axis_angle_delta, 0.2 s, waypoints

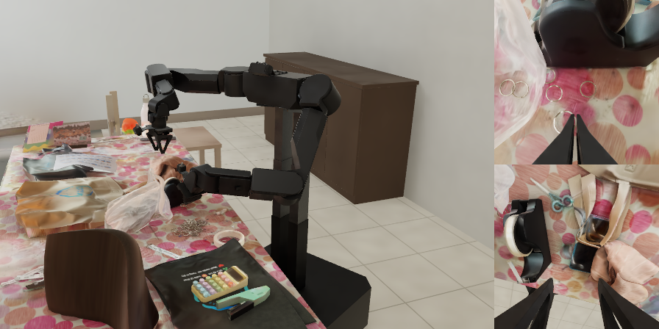R 450 -310 190, 4 -1 -100, -16 -99 0, 47. L 507 -99 49, -7 -58 -81, -99 12 0, 2. Base. Camera 1558 1131 778, -70 -62 -34, -66 75 0

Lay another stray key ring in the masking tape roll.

right position: 0.0 0.0 0.0; rotation: -0.17 0.99 0.01 0.1; gripper: 4.8
left position: 0.2 0.3 0.0; rotation: 0.62 -0.16 0.77 0.2; gripper: 0.0
